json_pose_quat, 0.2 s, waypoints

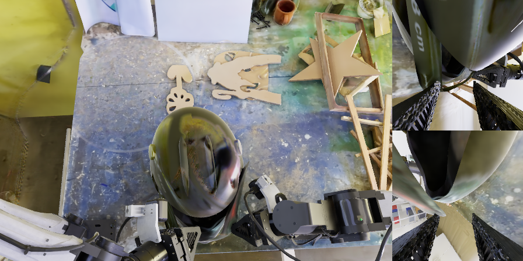R -1 -97 84, 1 69 -72, 31 -69 -65, 60. L -14 34 139, 43 -60 -67, -3 -75 66, 59. Camera -57 13 830, 37 -2 -93, -4 -100 0
{"right": {"position": [-0.001, -0.097, 0.084], "rotation": [0.365, -0.918, -0.142, -0.064], "gripper": 0.060}, "left": {"position": [-0.014, 0.034, 0.139], "rotation": [0.345, 0.912, 0.065, 0.213], "gripper": 0.059}}

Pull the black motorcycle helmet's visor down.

{"right": {"position": [0.008, -0.108, 0.126], "rotation": [0.378, -0.913, -0.116, -0.103]}, "left": {"position": [-0.018, 0.052, 0.168], "rotation": [0.322, 0.915, 0.017, 0.242], "gripper": 0.060}}
